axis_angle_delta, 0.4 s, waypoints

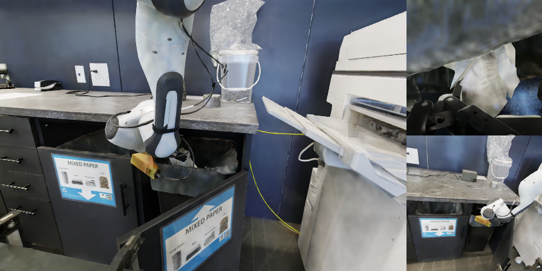R 751 30 -180, 79 -29 -54, 43 89 16, 88. Camera 13 -235 162, 93 20 -31, 22 -98 2

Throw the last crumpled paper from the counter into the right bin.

position: -0.2 -0.1 0.0; rotation: -0.64 0.10 -0.76 0.3
